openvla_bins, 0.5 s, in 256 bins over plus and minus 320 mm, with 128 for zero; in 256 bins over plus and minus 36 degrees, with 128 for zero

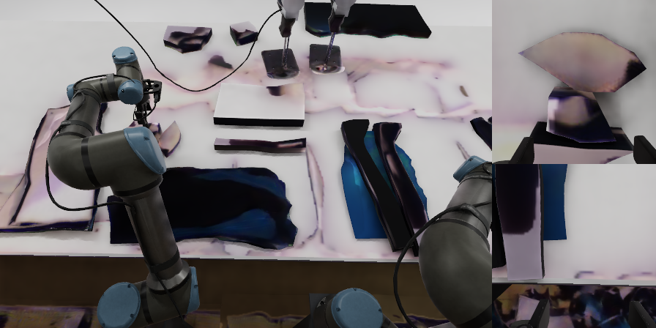R 734 210 945, 0 55 83, 100 1 -1, 73. L -406 -188 1256, 0 56 83, 6 83 -55, 88. Camera 1083, 0 -55 -83

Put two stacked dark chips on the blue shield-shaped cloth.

128 128 128 128 128 128 213 128 137 142 128 126 125 255
